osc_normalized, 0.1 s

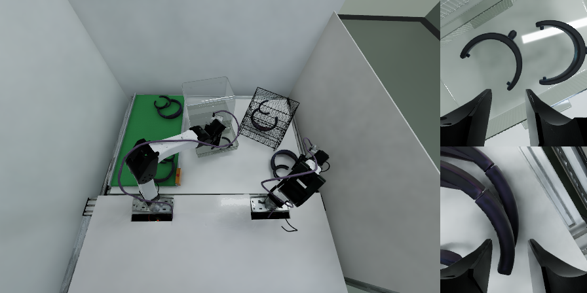R 176 -489 36, 42 -27 -86, -56 -83 -2, 36. L 310 2 139, 60 -16 -78, -27 -96 -1, 34. Camera -164 1 964, 47 -4 -88, -2 -100 4

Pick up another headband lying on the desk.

[0.000, 0.000, 0.000, 0.000, 0.000, 0.000, 0.21, 0.000, 0.002, 0.002, -0.004, 0.004, 0.003, 0.23]
